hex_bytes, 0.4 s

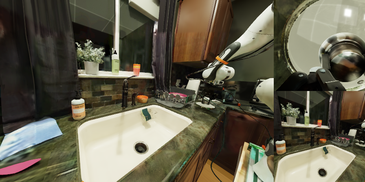R 658 214 731, 11 99 11, -73 0 68, 43. Camera 305, 1 21 98, 100 -6 0

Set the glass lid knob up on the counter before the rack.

81E7FC88B800800800F7F
